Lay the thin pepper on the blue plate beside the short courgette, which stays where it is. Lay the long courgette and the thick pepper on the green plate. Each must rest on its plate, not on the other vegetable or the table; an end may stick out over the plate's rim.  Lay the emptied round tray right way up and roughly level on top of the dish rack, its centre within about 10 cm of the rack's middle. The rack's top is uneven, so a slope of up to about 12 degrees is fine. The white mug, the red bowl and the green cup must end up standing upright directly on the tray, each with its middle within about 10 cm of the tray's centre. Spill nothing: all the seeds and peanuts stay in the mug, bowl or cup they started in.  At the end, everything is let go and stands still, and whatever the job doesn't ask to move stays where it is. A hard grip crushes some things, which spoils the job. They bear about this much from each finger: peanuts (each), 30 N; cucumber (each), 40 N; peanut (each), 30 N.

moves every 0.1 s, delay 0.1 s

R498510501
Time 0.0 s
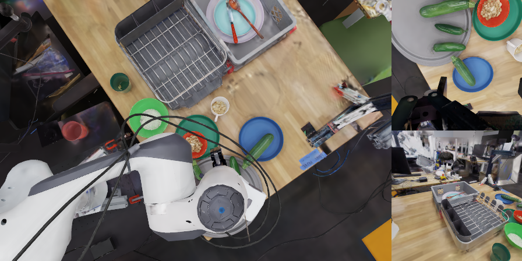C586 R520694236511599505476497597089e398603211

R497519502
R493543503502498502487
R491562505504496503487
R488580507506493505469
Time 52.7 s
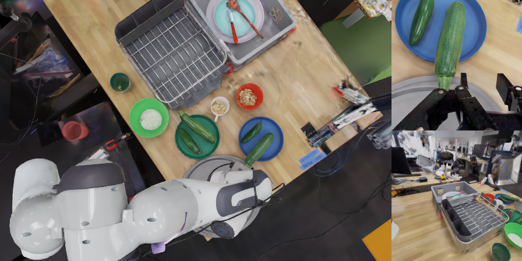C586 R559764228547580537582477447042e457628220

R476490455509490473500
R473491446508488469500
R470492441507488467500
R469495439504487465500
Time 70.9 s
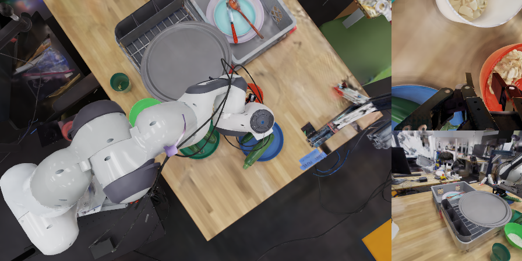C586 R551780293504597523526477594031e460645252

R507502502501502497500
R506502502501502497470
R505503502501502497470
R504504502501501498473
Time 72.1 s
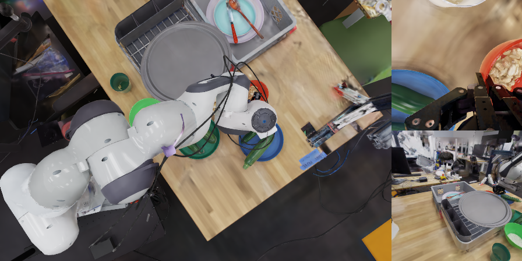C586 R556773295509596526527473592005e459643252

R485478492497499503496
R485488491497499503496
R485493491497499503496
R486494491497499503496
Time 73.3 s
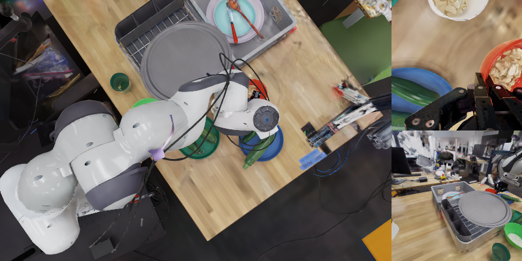C586 R553765293506597524527476593005e455637251

R503502501
R503502501
R503502501
R503502501
R503502501
R503502501
R502495502
R502489502
R498473506500499499496
R493459509500498499496
R482443515499496499496
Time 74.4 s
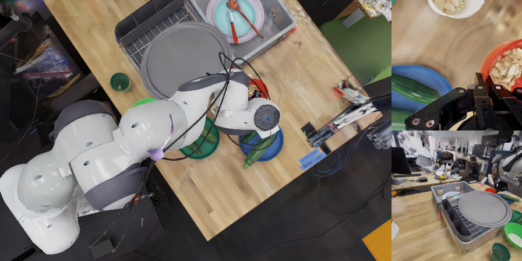C586 R553763294507597523527476593005e454636251

R473433520498494499496
R461432523497492499496
R452435525496492499496
R444445526496492499496
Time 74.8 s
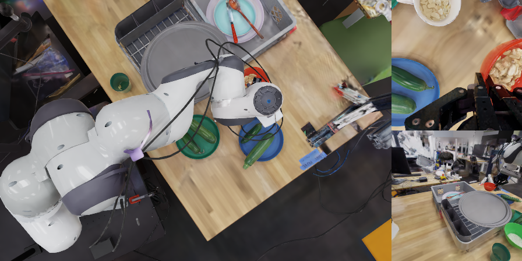C586 R549746301508598521520478596005e446628250

R440453527496492498496
R435464529496491498496
R432472530496491498496
R430484530496491499496
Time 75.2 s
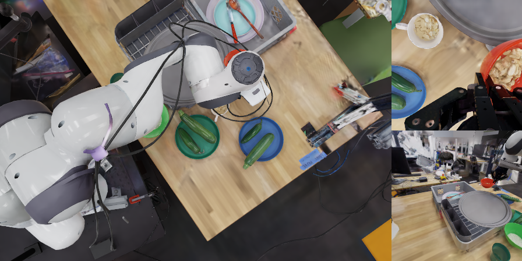C586 R535733312509598516511483598005e435620249

R430494529496491499496
R437507525497493499496
R444517521499495498496
R462525514500497498496
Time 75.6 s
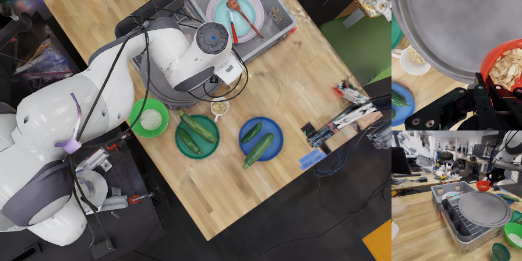C586 R516732323508599512502488599005e427616248

R476529507501498498496
R488529502
R497530501
R499525502
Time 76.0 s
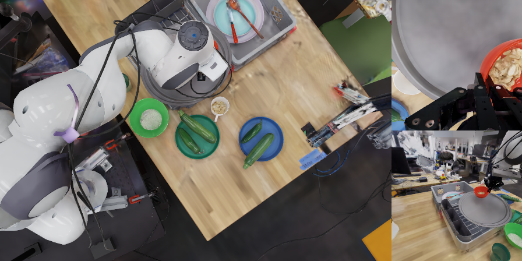C586 R508740325509599510500490599005e426616250

R500521504
R500512505503499499496
R500506505504500500496
R500502505504500500496
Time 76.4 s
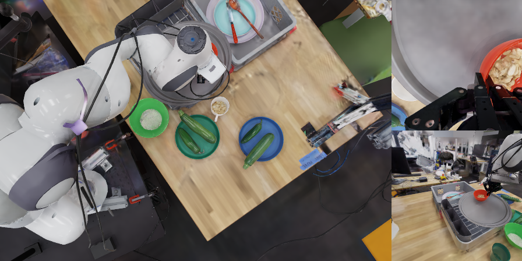C586 R508746324510599509500491600005e427618253

R499501504504500500496
R499501504504500500496
R499501504504500500496
R498501503503499500522
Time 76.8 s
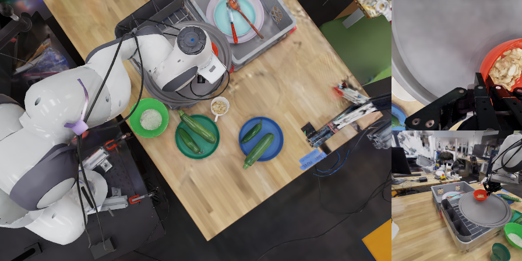C586 R508746325510599510501490599005e427618253

R498501502502499500522
R499501501501498500520
R499500500500498500511
hold
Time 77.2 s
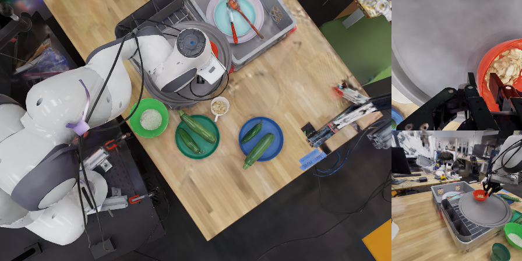C586 R508746326510599513500487599026e427618253

hold
hold
hold
R499491498
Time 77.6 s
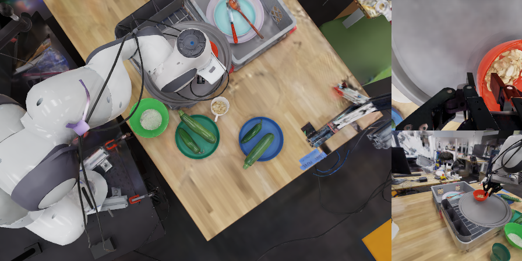C586 R508746326510599513499487599027e427618252

R498483497
R500472491
R501463485499498501500
R510464468497491502500
R518468453495484502500
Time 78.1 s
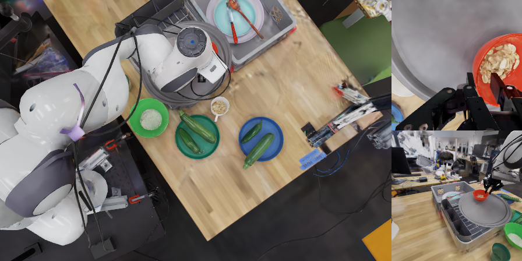C586 R509740326510598514498486599027e427616250

R528485441494476502500
R533499436493471503500
R533517439492468503500
R532528446493467504500
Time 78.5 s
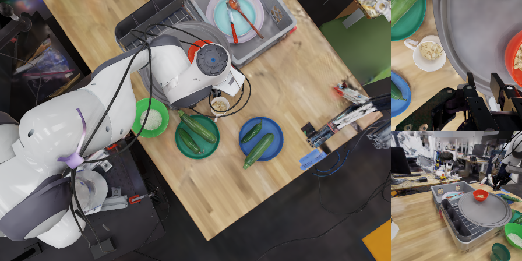C586 R518736309506599512475490596027e428614244

R530540457493467504500
R531548464493467504500
R528552473494471504500
R525553479495476504500
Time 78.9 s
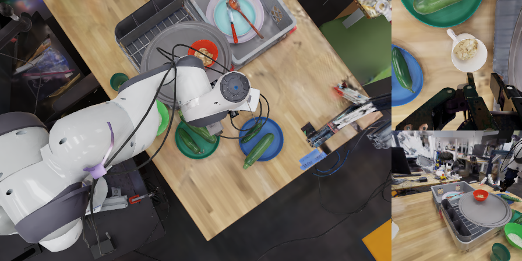C586 R526746293501600507445495583027e436618243

R520545489497484503500
R516537497498490502500
R512523503499495500500
R510512506
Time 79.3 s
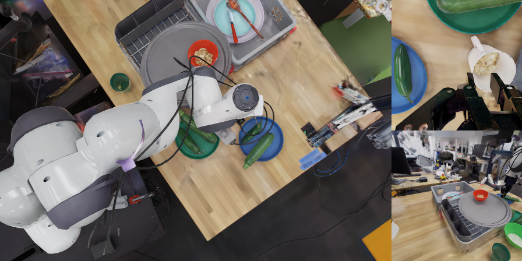C586 R529759287496600503431495573027e444624246

R508504506
R508500505
R508500504
R507501503
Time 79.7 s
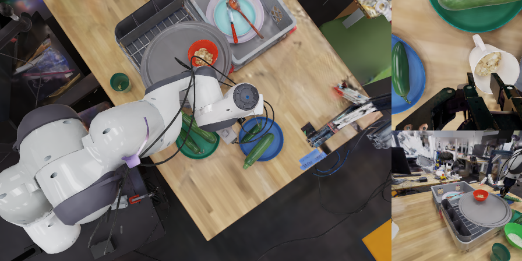C586 R530761288497600503430496572027e445626247

R506502502
R504503501
R502502500
hold
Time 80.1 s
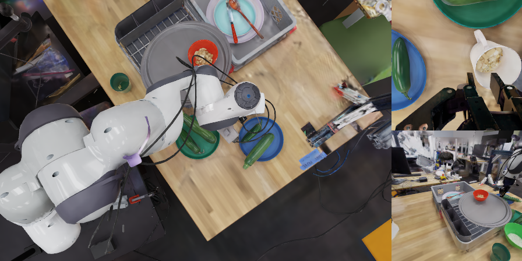C586 R531761289497600503430496571027e446626247

hold
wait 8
R499509500
R499518500
R498530500
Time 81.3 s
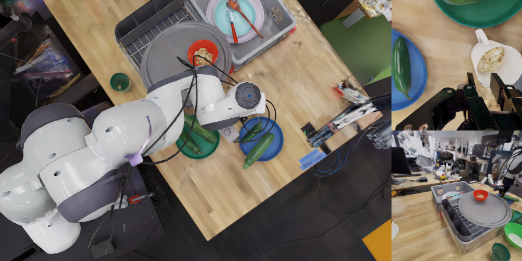C586 R532762288497600503430496572027e446627248

R499538501
R501536503
R502530504
R504519505
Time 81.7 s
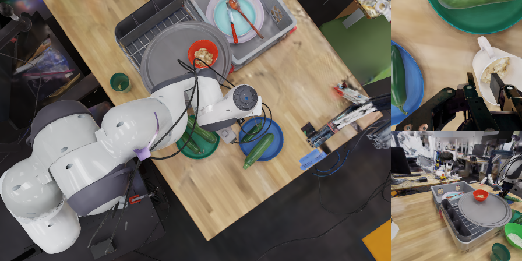C586 R530770287496600501431496572027e449630250

R505510506
R505504506
R505503505
R504503505502499499474
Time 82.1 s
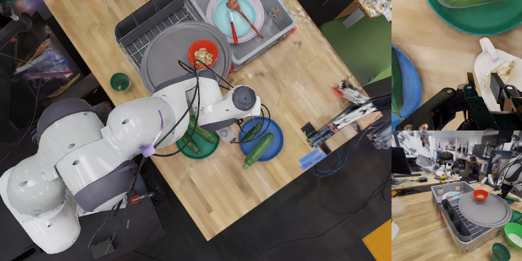C586 R531773288496600501431496572027e450632251

R503504503501499499474
R502504502501499500477
R501503501500500500486
R500495500
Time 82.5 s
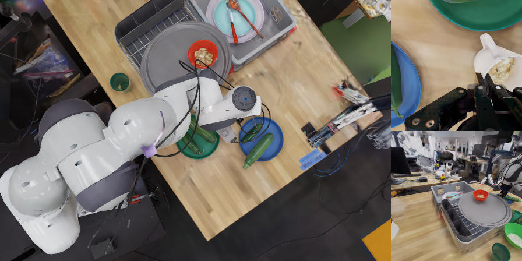C586 R531773289497600503431496572005e451633251

R499489497
R499474496
R498459495
R496453494
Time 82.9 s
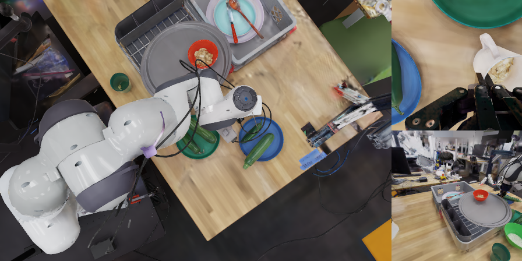C586 R532772289498600503431496572005e450632250

R493451493
R491463491
R489475490497500502496
R488486489497499502496
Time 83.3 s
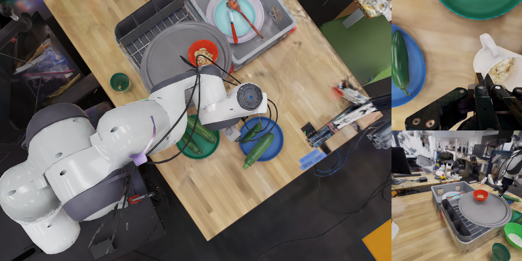C586 R534762291498600506431495572005e448628248

R488492488496499502496
R488493488496499501496
R489492489496499501496
R490491490497500501496
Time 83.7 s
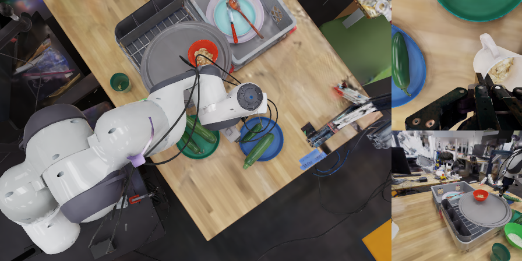C586 R533761290498600505430495572005e447627247

R493491494
R495493497
R498497500
hold
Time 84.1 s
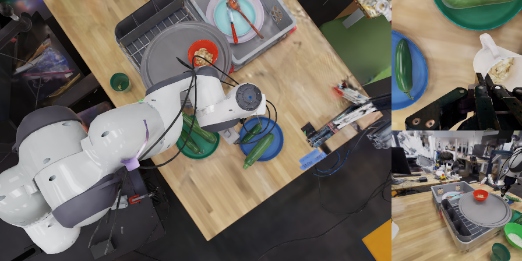C586 R531758287497600503430496571004e445625246

R501503501
R502503501
R503503500
R503502500
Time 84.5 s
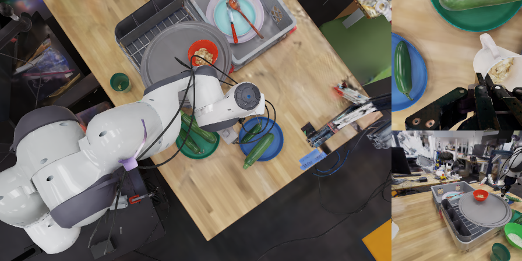C586 R530758287497600503431496572004e444624246

R503502501
R503502501
R502502501
R502502501
R503496500
R503488499
R502471494
R500455489499500499496
R492437486498500499496
R484424486497500498496
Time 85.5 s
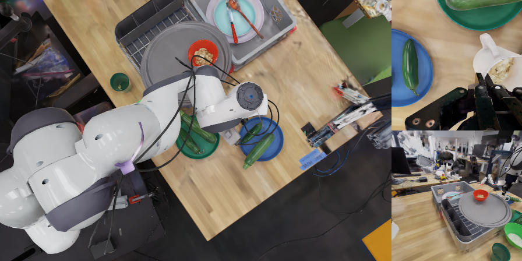C586 R532753286498600501430498572004e442622244

R470423496497500498496
R458427504497500498496
R446439518497500498496
R439449527497500498496
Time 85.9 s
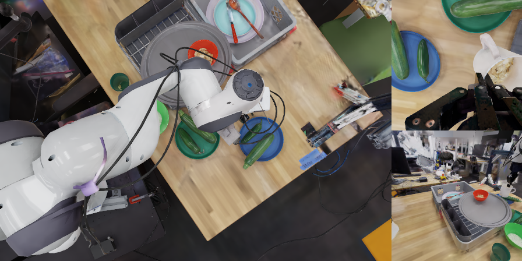C586 R528732285501600497431503572004e432614238

R435464537497500498496
R433475542497500498496
R434490545497500497496
R436501545497500497496
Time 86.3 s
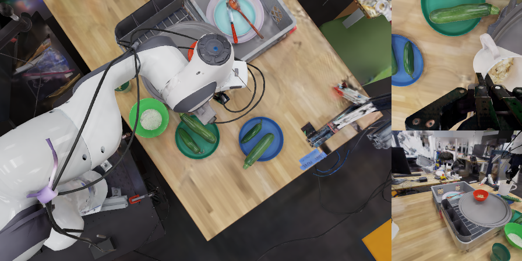C586 R511721298504600494431507572004e422609235

R442515540497500498496
R449524536
R465531524
R480535516
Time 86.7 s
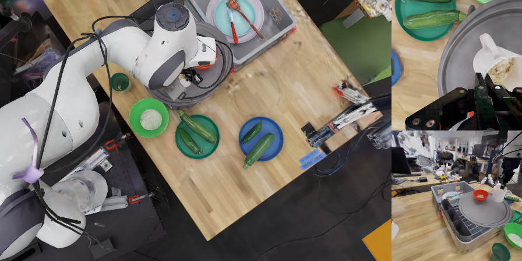C586 R494724311505599490431511571004e418609237

R492537508
R498537504
R500530503
R500523503
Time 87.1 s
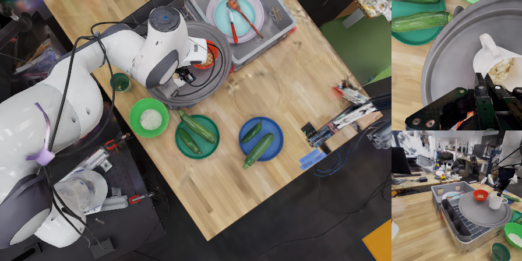C586 R490735313505599489431511572004e420610241

R501513503
R501506503
R501501502
R500501502
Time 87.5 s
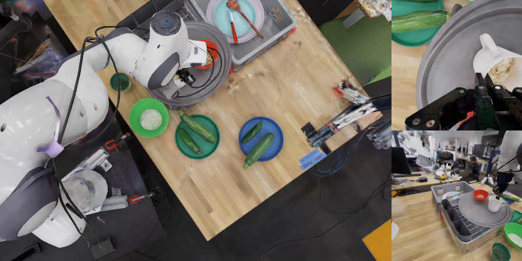C586 R490739314505599489431512572004e421611243

R500501502
hold
R499501500501500499522
R499501500500500500522
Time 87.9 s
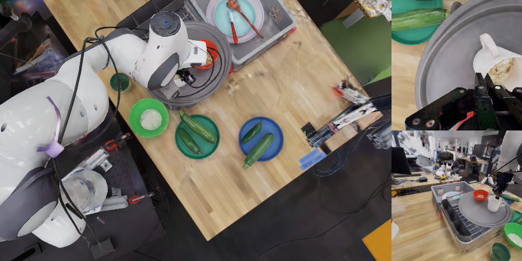C586 R490739314506599490431511572005e421611243

R499500499500500500520
R499500499500500500511
hold
hold
